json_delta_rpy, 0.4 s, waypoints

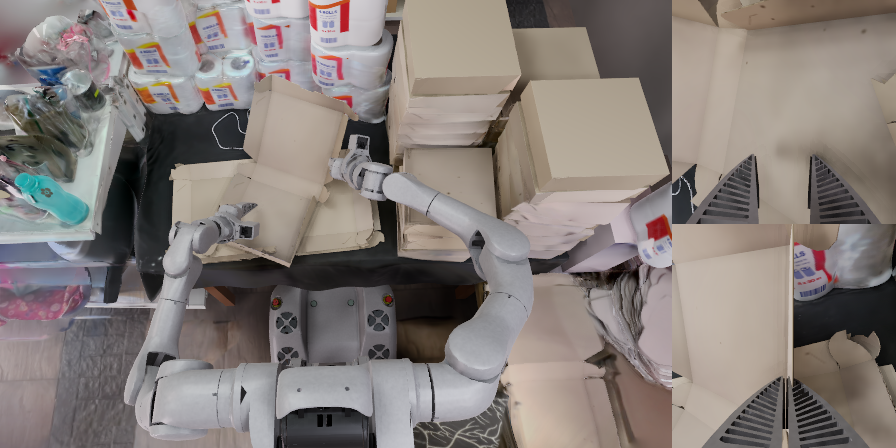R 672 -23 128, 58 30 -76, -1 -93 -37, 2. L 530 235 55, 50 -26 -83, -83 14 -54, 55. Camera -4 -19 1359, 36 0 -93, -3 -100 -1

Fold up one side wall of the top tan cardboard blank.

{"right": {"position": {"x": -1.6, "y": 31.0, "z": 23.3}, "rotation": {"roll": -6.6, "pitch": -15.2, "yaw": 6.8}, "grip": 0.00}, "left": {"position": {"x": -2.2, "y": 0.5, "z": -2.2}, "rotation": {"roll": 0.2, "pitch": 0.4, "yaw": 0.0}, "grip": 0.47}}
